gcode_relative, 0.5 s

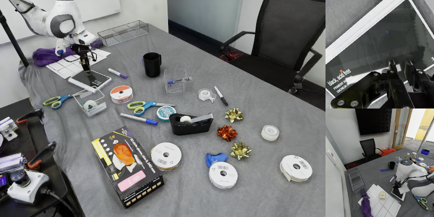R 473 279 33, -2 -1 -100, 33 94 -2, 19. Camera 265 -724 608, 40 62 -67, 81 -58 -5

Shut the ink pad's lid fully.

G91 G1 X-0.5 Y0.2 Z-0.7 A0.0 B0.0 C0.0 S20.1
